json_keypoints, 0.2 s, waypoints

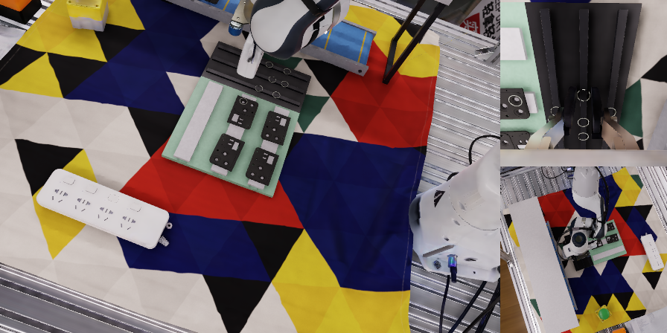R 461 -216 29, 0 0 -100, 1 -100 0, 15. Camera 399 423 743, -1 -49 -87, -94 -30 18
{"arm": {"points": [460.8, -215.2, 148.6, 461.2, -198.1, 28.6, 461.4, -233.5, 28.7]}}

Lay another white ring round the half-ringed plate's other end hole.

{"arm": {"points": [461.0, -215.1, 164.8, 461.1, -200.6, 44.7, 461.3, -230.8, 44.9]}}
